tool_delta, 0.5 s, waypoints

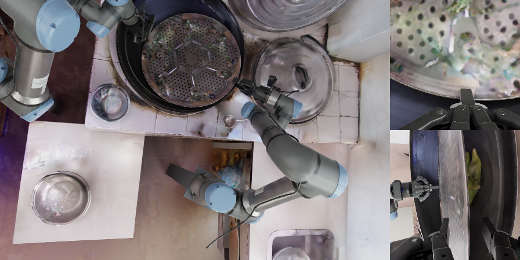R 535 1142 275, -76 47 46, 41 88 -22, 41. L 127 1263 482, 45 88 -16, -33 0 -94, 0. Camera 1551, 28 96 4, 96 -28 0

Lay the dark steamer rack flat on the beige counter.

R499500531500500500501 L500500500500500500501
